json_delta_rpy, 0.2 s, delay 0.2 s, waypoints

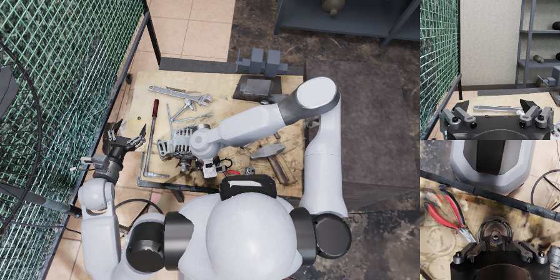R 283 67 48, -1 0 -100, -18 98 0, 21. L 420 328 237, 93 -26 -26, -26 -97 3, 90. Camera -37 57 1161, 38 0 -93, -4 -100 -1

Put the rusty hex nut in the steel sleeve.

{"right": {"position": {"x": -0.1, "y": -0.3, "z": -11.5}, "rotation": {"roll": -0.1, "pitch": 0.1, "yaw": -0.2}, "grip": 0.00}}
